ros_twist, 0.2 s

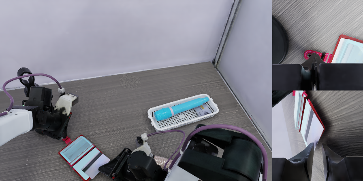R 286 37 22, 69 58 -43, -16 -46 -87, 15. L 448 168 24, 40 -34 -85, -62 -79 2, 0. Camera -41 5 741, 67 -14 -73, -20 -98 1

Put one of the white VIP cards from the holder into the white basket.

right_twist: {linear: {x: 0.001, y: 0.001, z: 0.004}, angular: {x: 0.01, y: -0.01, z: 0.00}}
right_gripper: {position: 0.016}
left_twist: {linear: {x: 0.000, y: 0.000, z: 0.000}, angular: {x: 0.00, y: 0.00, z: 0.00}}
left_gripper: {position: 0.000}
